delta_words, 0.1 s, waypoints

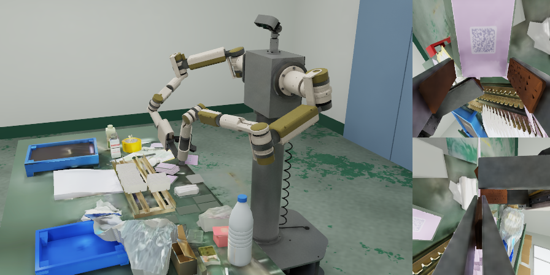R -141 740 1785, 46 55 -69, 12 -81 -57, 0. L -112 743 1766, -12 81 57, -8 57 -82, 62. Camera 880, 0 34 94, 100 0 0

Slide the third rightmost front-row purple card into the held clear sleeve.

R left 16 up 15 away 16 ccw 1 L up 1 near 1 tipaway 0 close 10
